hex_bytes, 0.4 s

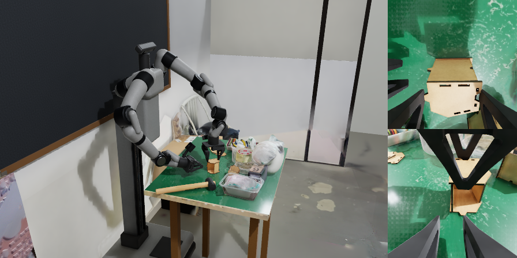R 31 791 1616, 86 35 38, 41 0 -91, 26. L 100 761 1629, 0 100 0, 94 0 34, 59. Camera 832, 0 34 94, 100 0 0

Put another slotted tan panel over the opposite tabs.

800800800800800800B487FF8018238007F57D575F
